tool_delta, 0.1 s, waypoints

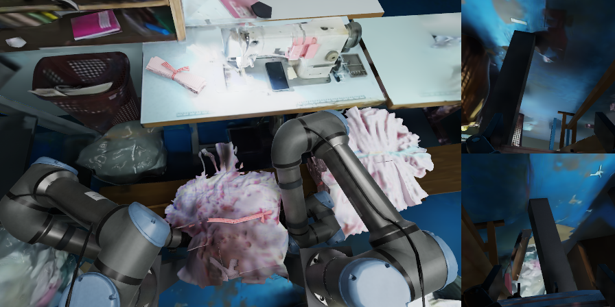R 183 1072 78, -71 63 -31, 23 -21 -95, 88. L -57 1093 30, 76 65 -4, -11 19 98, 87. Camera 792, 3 92 38, 100 -3 0

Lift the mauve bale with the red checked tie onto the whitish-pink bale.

R504500503501500499500 L500499503501498500501
